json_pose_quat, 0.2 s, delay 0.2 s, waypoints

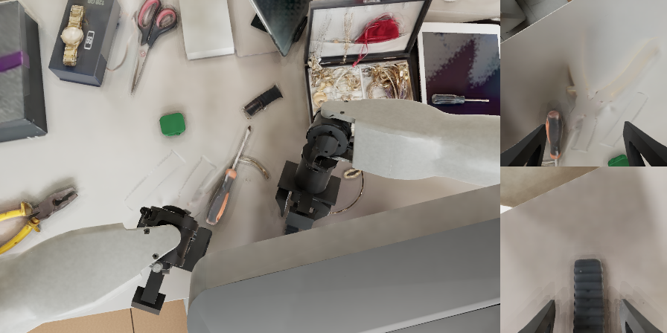R 244 -50 18, -50 30 -81, 53 85 -1, 50. L 237 172 128, 5 10 -99, 52 85 11, 63. Camera 161 60 992, 19 -5 -98, -23 -97 0
{"right": {"position": [0.244, -0.050, 0.018], "rotation": [0.295, -0.266, -0.914, -0.080], "gripper": 0.050}, "left": {"position": [0.237, 0.172, 0.128], "rotation": [0.008, 0.271, 0.961, 0.057], "gripper": 0.063}}

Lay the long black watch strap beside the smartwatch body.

{"right": {"position": [0.241, -0.048, 0.011], "rotation": [0.296, -0.265, -0.914, -0.080]}, "left": {"rotation": [0.007, 0.271, 0.961, 0.056], "gripper": 0.064}}
